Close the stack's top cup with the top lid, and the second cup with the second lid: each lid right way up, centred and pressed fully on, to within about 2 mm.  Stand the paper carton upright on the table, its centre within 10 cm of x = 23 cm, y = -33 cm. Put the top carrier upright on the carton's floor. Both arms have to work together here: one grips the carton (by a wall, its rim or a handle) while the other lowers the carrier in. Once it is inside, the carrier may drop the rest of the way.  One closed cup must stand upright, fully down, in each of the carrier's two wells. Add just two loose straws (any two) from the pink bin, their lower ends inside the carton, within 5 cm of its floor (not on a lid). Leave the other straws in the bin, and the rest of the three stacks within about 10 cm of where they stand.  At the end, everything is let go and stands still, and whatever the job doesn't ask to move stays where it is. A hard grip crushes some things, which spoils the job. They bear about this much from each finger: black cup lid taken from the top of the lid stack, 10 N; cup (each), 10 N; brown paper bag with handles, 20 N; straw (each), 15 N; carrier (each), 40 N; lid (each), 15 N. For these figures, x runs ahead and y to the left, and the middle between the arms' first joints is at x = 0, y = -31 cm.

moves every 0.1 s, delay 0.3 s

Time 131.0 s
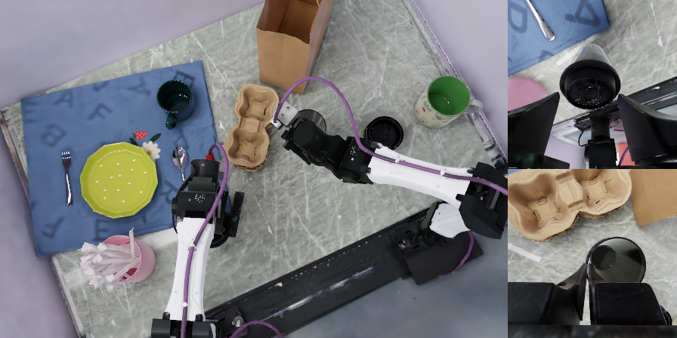C577 R519796333451572549560487579004 L470799284502599514598501481087

L495459491505498500500
R500477500 L488456490512496501500
R500455500 L481457487516493501500
R499440500 L477459487519492501500
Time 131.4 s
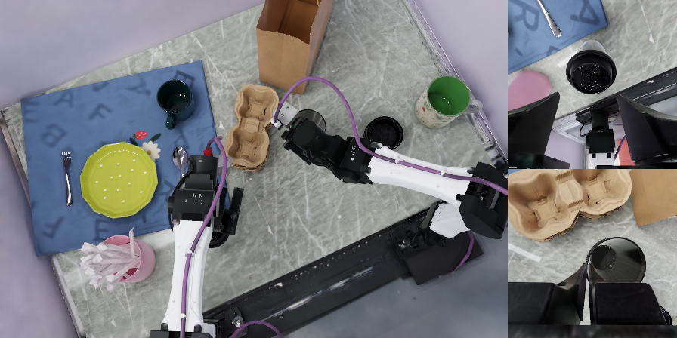C577 R519796333451572549560487579004 L470791284502599516598501481087

R498433501 L478460489520492501500
R503439498 L481467491518494502500
R499452485500495500500 L482472495518495502500
R491460474500491500500 L480472497519495502500
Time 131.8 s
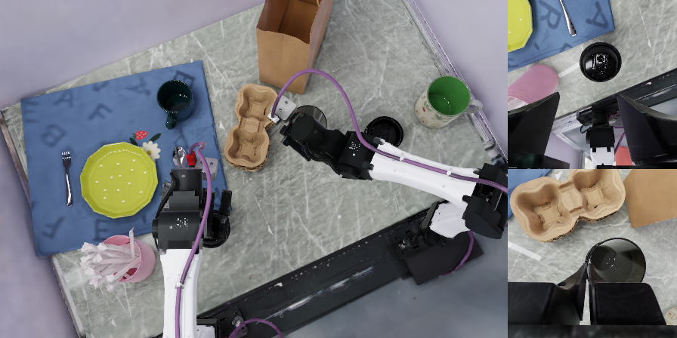C577 R518787334451572549560487579004 L465777282500594533599504489087

R487470471500489501500 L482474499519496502500
R480482464500486501500 L483473500519497502500
R477493463500485501500 L485474502519498502500
R473499461500484501500 L485474502519498502500
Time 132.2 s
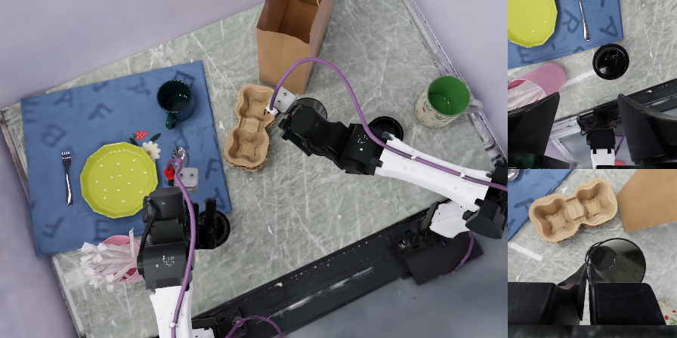C577 R516774332450572547557487581004 L458769279494588547600506500087

R469502460500483502500 L485473503520498502500
R466504461501483502500 L486471503521498502500
R464503462501483503500 L486470504521498502500
R462501462501483505500 L484468504522498502500
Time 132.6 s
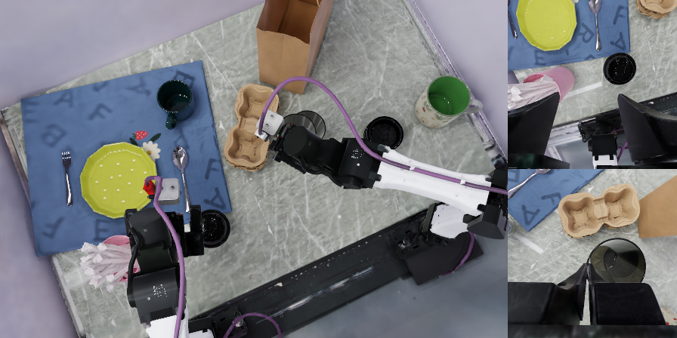C577 R511773320444574539544487589004 L452762277488579560599508509087

R461500462501483506500 L483466504524498503500
R464496468501485507500 L486469505522499503500
R463496468501485507500 L487466505523500504500
R462497467501485507500 L486463506523500505500
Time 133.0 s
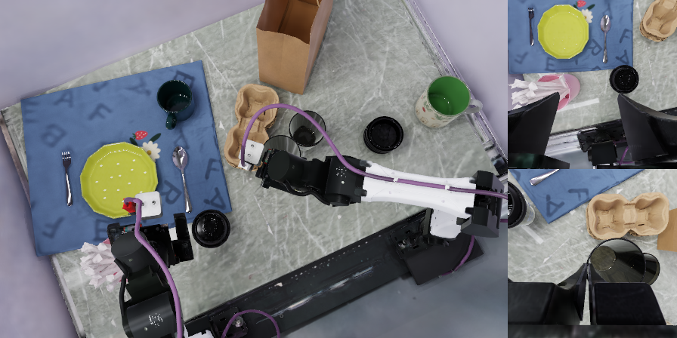C577 R504779309441576528529487595004 L446755275482568571598506519087

R464496470501486507500 L486466507521500505500
R467506472501488507500 L486464506522500505500
R471514476500489507500 L486462506524500505500
R475514482500492508500 L487465505522500505500
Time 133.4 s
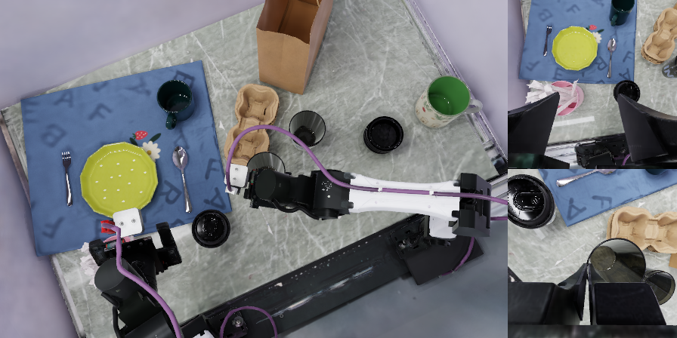C577 R497782299438576520515487598004 L440747273475554580596503529087

R482523487500494506500 L494472507517503505500
R487525492500496505500 L502478509512506504500
R488522494500497505500 L504485509508506503500
R488518495500498506500 L504489507506505503500
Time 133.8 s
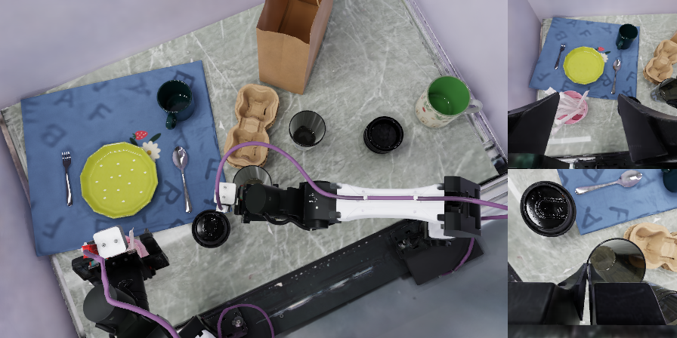C577 R491787294435575514507487599004 L435741272467541585593500536087

R488511495500498506500 L502490506505504503500
R488508495500498506500 L502491505504503503500
R489505495500498506500 L502492504504502503500
R490506495500498505500 L501494502503501502500
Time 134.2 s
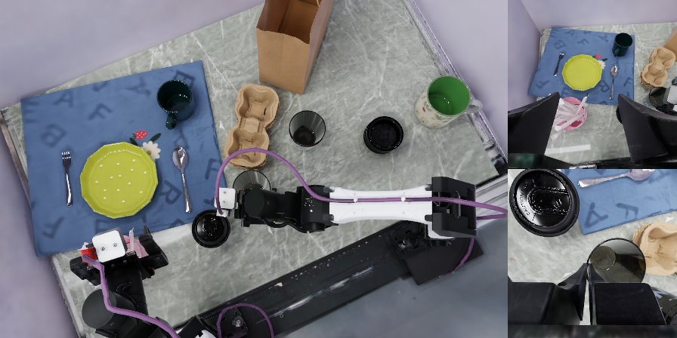C577 R491797293436575513505487599004 L435737273469534589594500533087

R492507495500498504500 L501496501
R492507495500498504500
R492507495500499504500
R492505495500499503500
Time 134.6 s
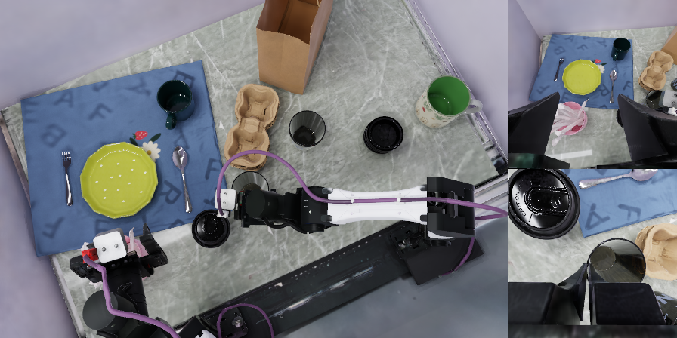C577 R490800293434574513505487599004 L435735274470531590595501531087

R492502495500499503500
R493500495500499503500
R494500495500499503500
R494500495500499503500
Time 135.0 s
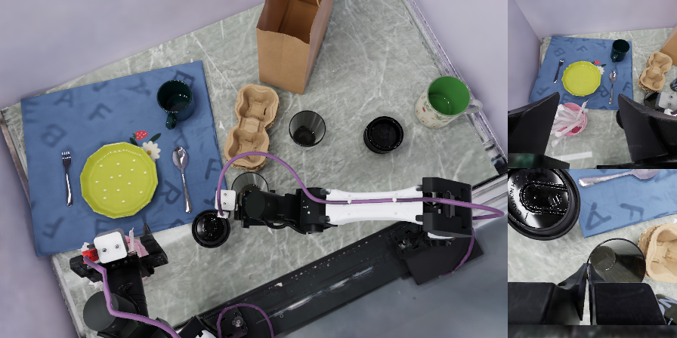C577 R490802293434574513505487599004 L435735274470530591595501531087

R494500495500499503500
R495500496
R497500498
hold
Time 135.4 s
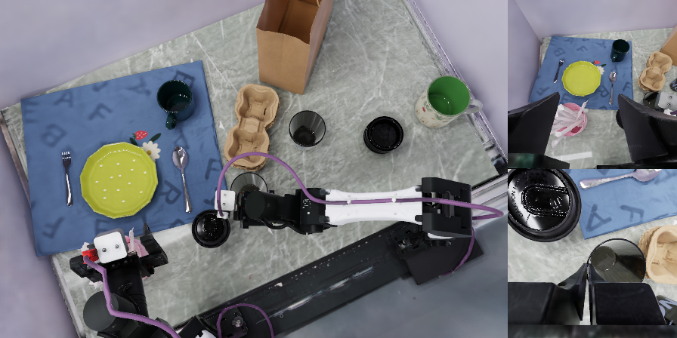C577 R489802292433573512505487599004 L435735274470530591595501531087

hold
hold
hold
R501500500500500500518
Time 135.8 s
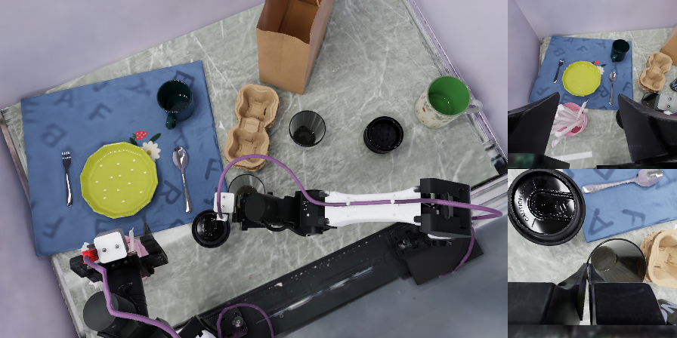C577 R488802292432572512504487599004 L435735274470530591595501531087

R501500500500500499518
R501500500500500499515
hold
hold
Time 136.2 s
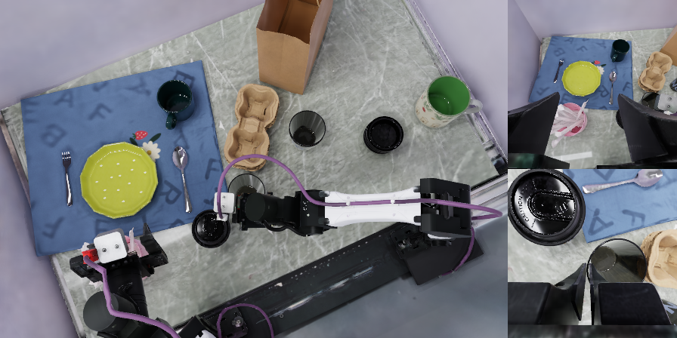C577 R488802292431572512504487599014 L435735274470530591595501531087

hold
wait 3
R500480501
R500460501
R510454508499504501500
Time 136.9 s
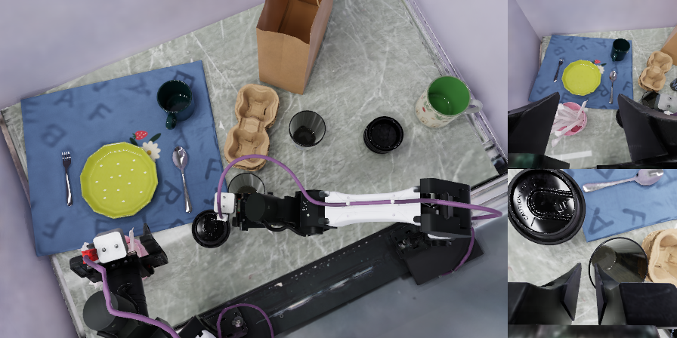C577 R489802292432572512504487599021 L435735274470531590595500531087

R523456515499507501500
R535466519498509500500
R541474524497511500500
R545485527496513500500
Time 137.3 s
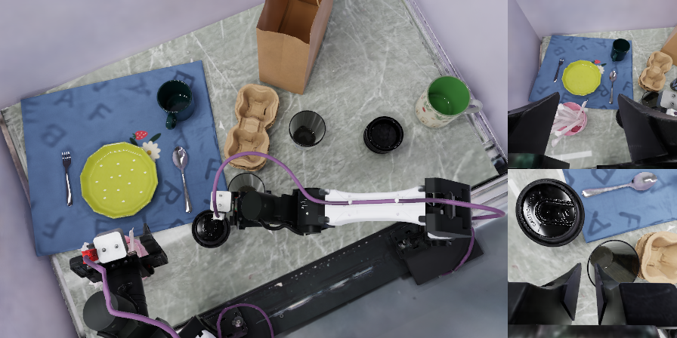C577 R488796292433573512504488599021 L435735274470530590595500531087

R550495528496514498500
R538498519497511498500
R536496519497511499500
R536495520497512500500
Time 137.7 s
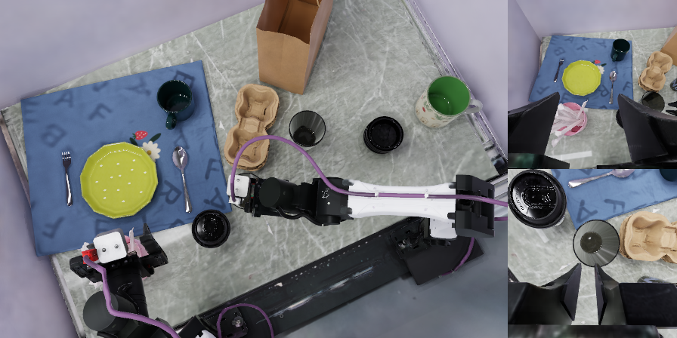C577 R498789298434574516513490599021 L435735274470530590595500531087

R545497525497514499500
R536495521497512500500
R535493520497511501500
R536496519497511500500
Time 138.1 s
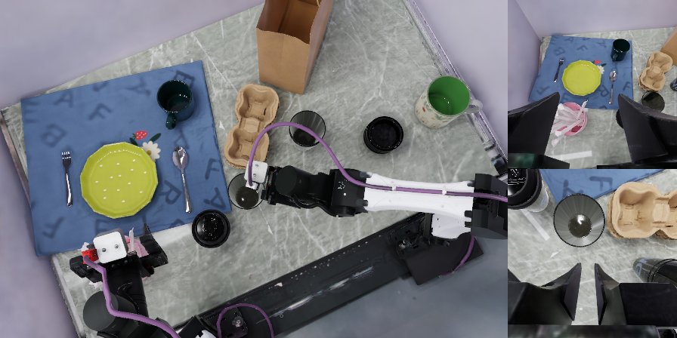C577 R508790303438576520522492597021 L435735274470530590595500531087

R545500522496513499500
R536499517497511499500
R536498516497510500500
R536499515497510500500
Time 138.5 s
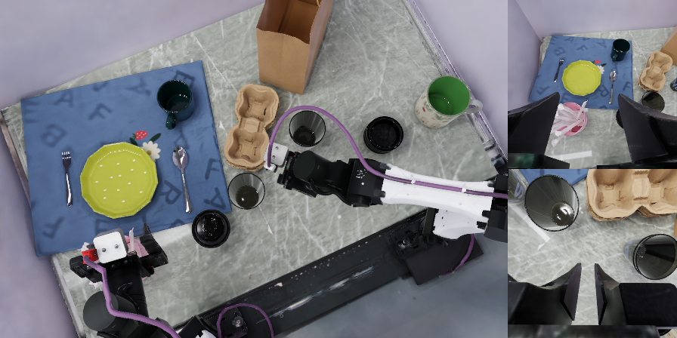C577 R518789310442577526533493594021 L435735274470530590595500531087

R544501520496512499500
R536499516497510499500
R535499515496509500500
R536502513496508499500
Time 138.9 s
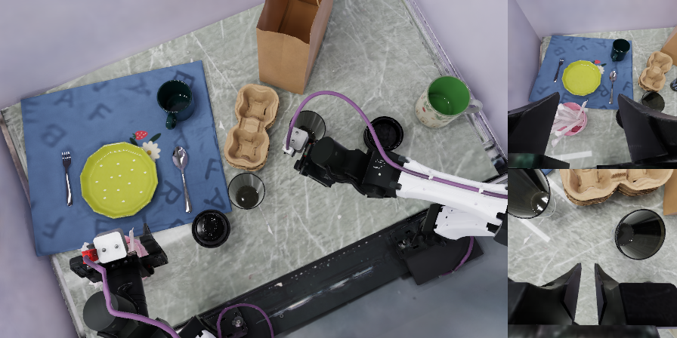C577 R528788317445578530543495590021 L435735274470530590595500531087

R544504517495510498500
R535502513497508498500
R534502512497506499500
R536505512497506498500
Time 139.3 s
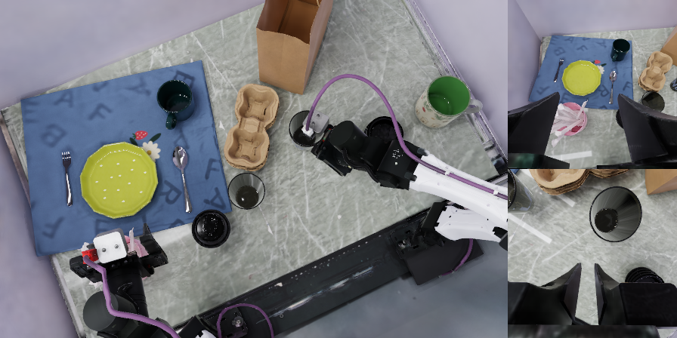C577 R538788323450579534553497585021 L435735274470530590595500531087

R540506514496507498500
R544507518497509498500
R542508516497507498500
R537509512497505499500
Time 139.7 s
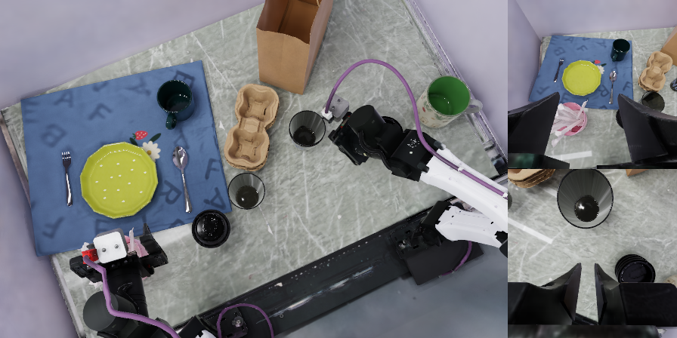C577 R548788330455581537562499578021 L435735274470530590595500531087

R537511512497505499500
R536513513497505499500
R533512511498504499500
R533515513498504499500
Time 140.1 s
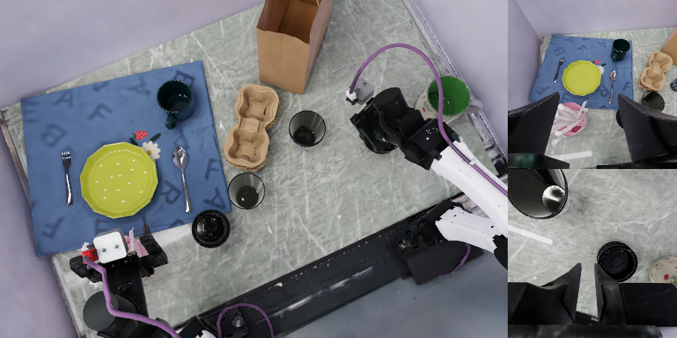C577 R560790337461583540571500570021 L435735274470530590595500531087

R530517512498502499500
R528518512498502500500
R518515509
R513512508500499501500
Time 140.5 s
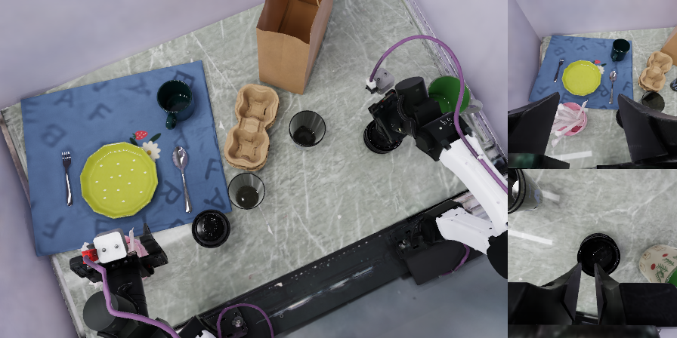C577 R570792342466584541577500564021 L435735274470530590595500531087

R510510508500499501500
R511510509
R512511508500501501500
R509509507
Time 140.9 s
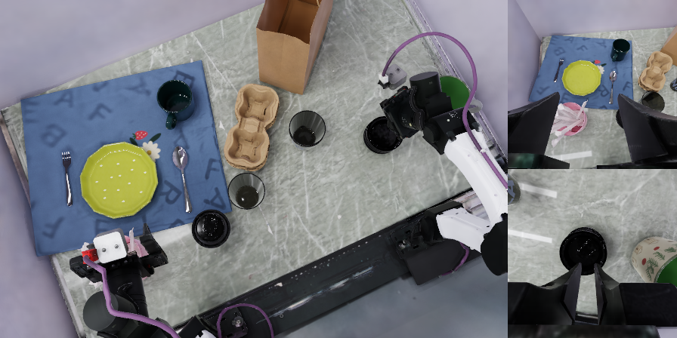C577 R578797345469586540580501560021 L435735274470530590595500531087

R507508505
R506507505501500501500
R506507505
R506508505
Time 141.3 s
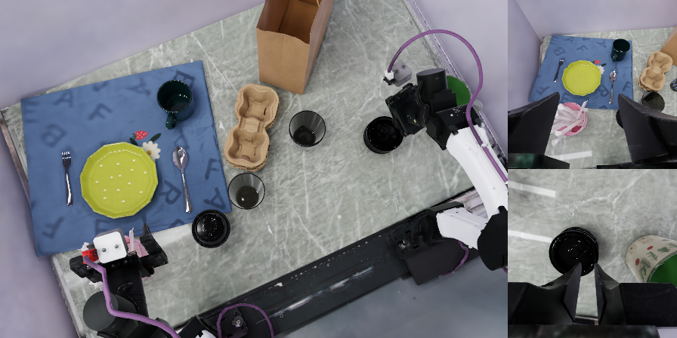C577 R582799347470587540581501558021 L435735274470530590595500531087

R505507503
R503506502
R500504500
R500504500
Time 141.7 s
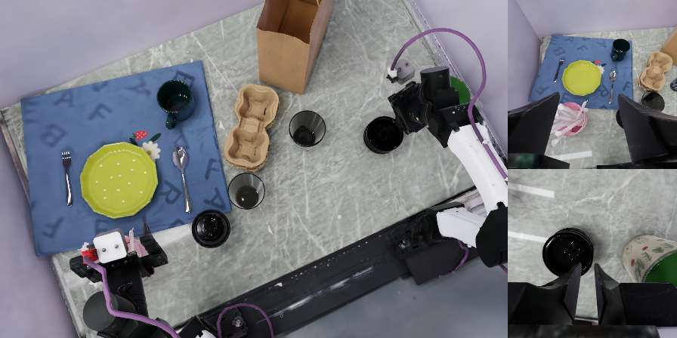C577 R584800349471587541582501557021 L435735274470530590595500531087

R500504500
R500504500
R500503499
hold
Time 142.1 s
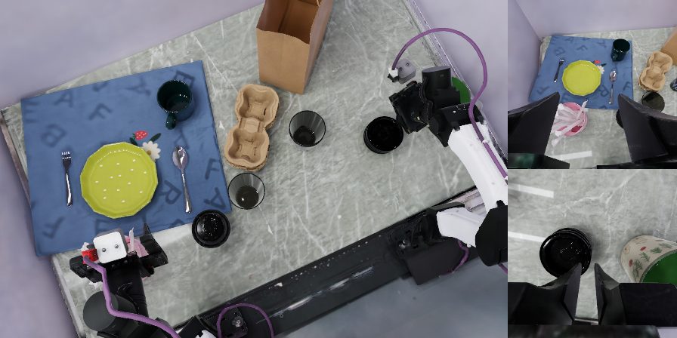C577 R584800349471587541582500558021 L435735274470530590595500531087

hold
hold
hold
hold
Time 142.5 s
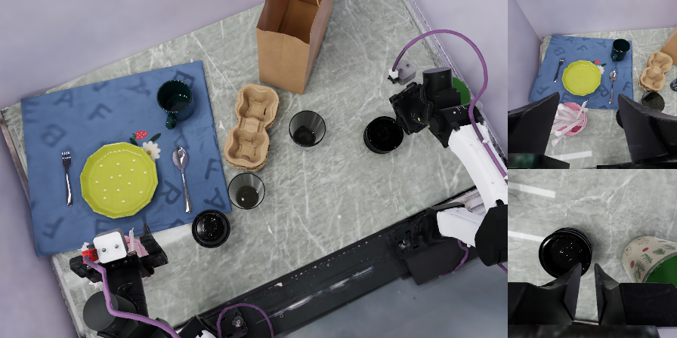C577 R584801349470586540581501559021 L435735274470530590595500531087

hold
R501508499500501500506
R502515499500501500506
R502519498
R501517501
R500513504
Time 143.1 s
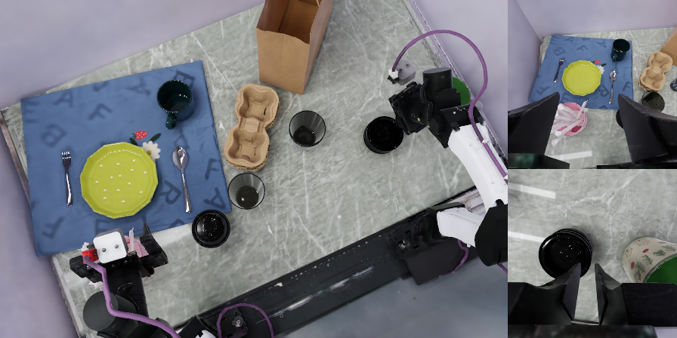C577 R584802349469586540581501559025 L435735274470530590595500531087

R499510505
R499510504
R500510503
R500511502
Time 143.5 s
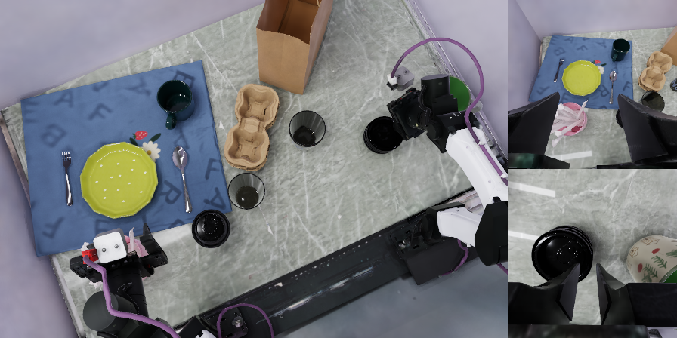C577 R585808348469586540581502558027 L435735274470530590595500531087

R500511502
R499508502
R499505502
R499502502
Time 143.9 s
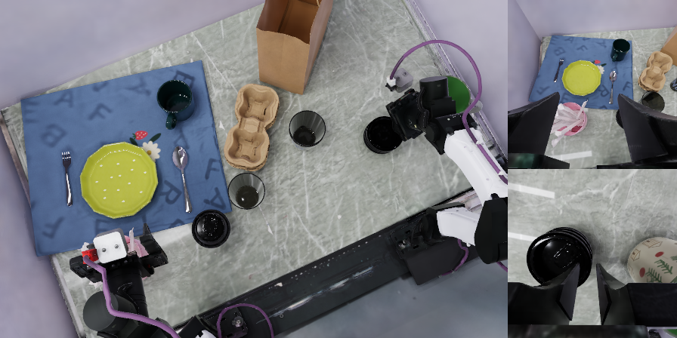C577 R585810348469586541581501558027 L435735274470530590595500531087

R500502501
R500502500
R500503500
R500503500
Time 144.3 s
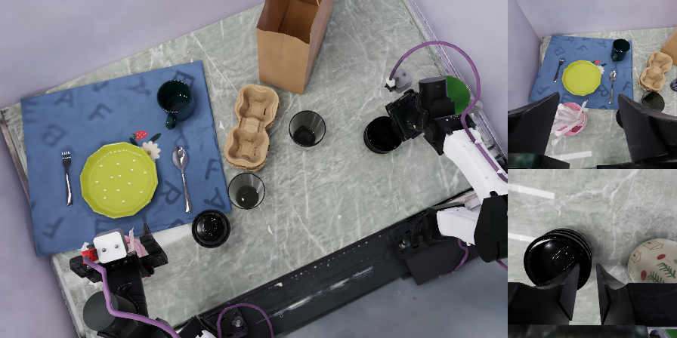C577 R585811348469586542581501558027 L435735274470530590595500531087

R500502500
hold
hold
hold
R500501499499501500481
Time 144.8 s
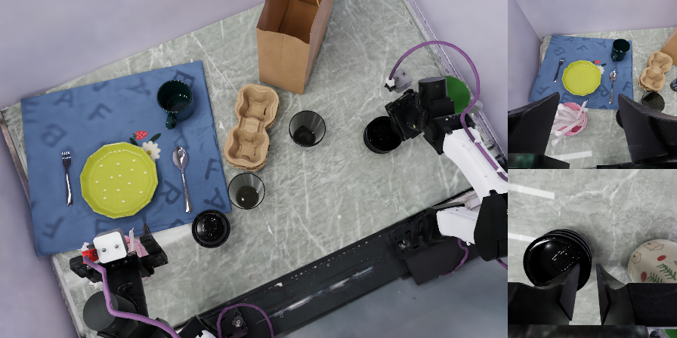C577 R585812349469586541581501558027 L435735274470530590595500531087

R500501499499501500481
R500500499499501500486
hold
hold
hold
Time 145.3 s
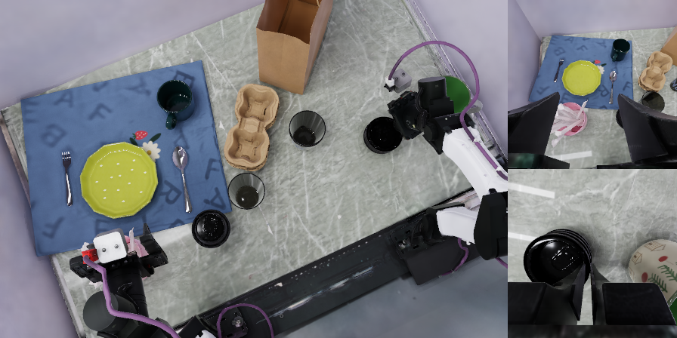C577 R585812349469586541581502558009 L435735274470530590595500531087

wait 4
R501485500 L508504505502504500500
R500470499 L516508509503508499500
R500457499 L523512514505512499500
R500459501 L522511513504511498500
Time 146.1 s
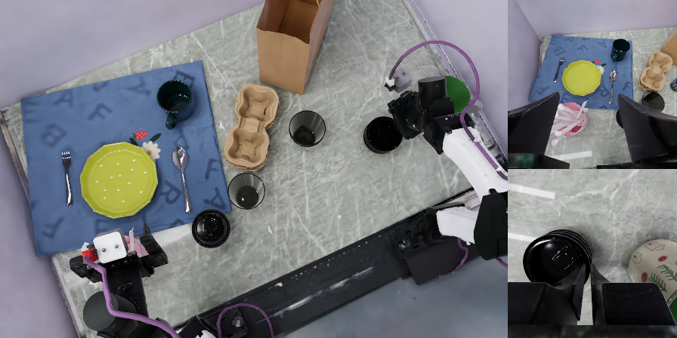C577 R585812349469586541582502558009 L435735274470530590595500531087

R491460497498500505500 L525511516506513497500
R482466489492499510500 L528510519507514497500
R479470488490499511500 L528511518507514497500
R469475486488498516500 L533512520508516497500
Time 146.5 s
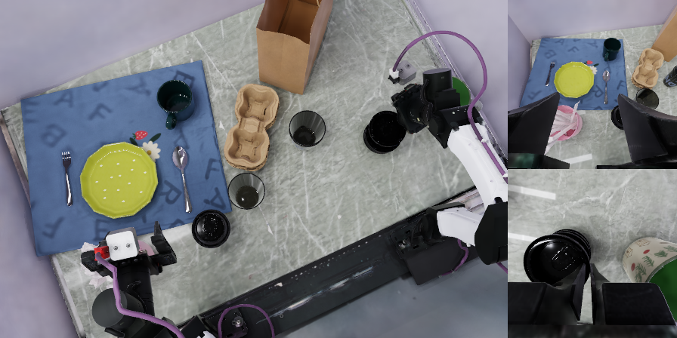C577 R584803350469586541582502557009 L440738276477529593597500524087

R462485483484497519500 L534511521510517497500
R467492484486497516500 L528509518509514498500
R464492485486497518500 L531509519509515498500
R461489486486497520500 L532507520510516498500
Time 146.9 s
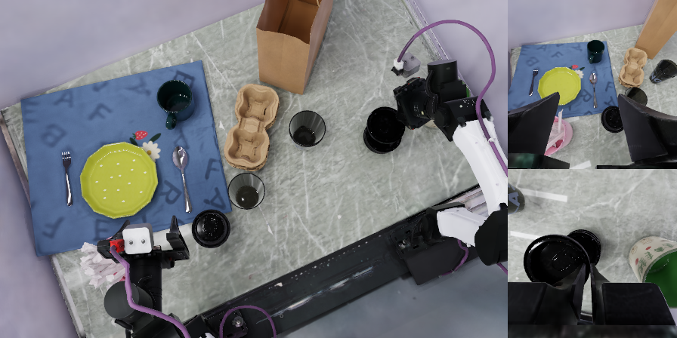C577 R580793348462585536582513556009 L448742281491524597599496510087

R466489490489497518500 L528507517509513498500
R462488489488497520500 L530509518509514497500
R460487488487497521500 L532508519510515497500
R465487490490497518500 L528506515509513498500
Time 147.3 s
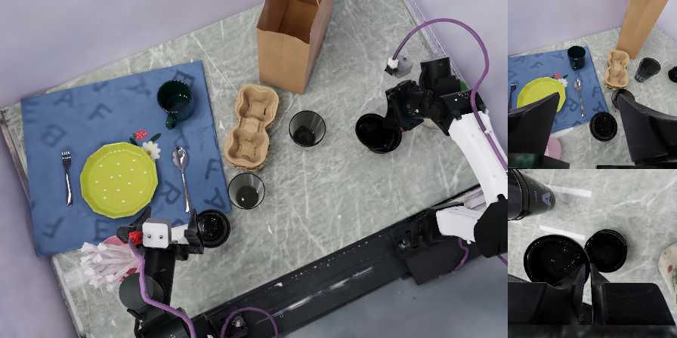C577 R572793344450583523578533553009 L458747287507518598600494494087

R462487490489497520500 L531508516509515498500
R459485492489497522500 L532508519510516498500
R464486494492497519500 L528508516508514498500
R461487492490497521500 L532512518508516497500
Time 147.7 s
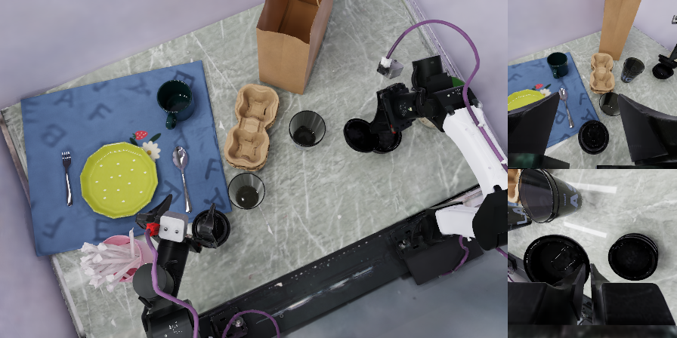C577 R565792341438578513572550548009 L466750291520511597598493480087

R460487490488497522500 L533509518509516497500
R466490491490497520500 L529506514509514498500
R464491489488497521500 L532509515509515497500
R462490488487497522500 L534508515511516497500
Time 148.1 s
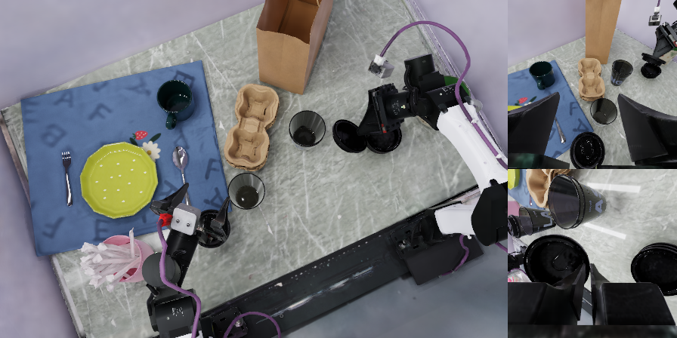C577 R556790339427568506564565542009 L474754297534505594594493467087

R467490490490497519500 L530505510510514497500
R464489489489497521500 L533505511510516497500
R463486489488497523500 L534504512512516497500
R469488491491497520500 L530502509511514498500
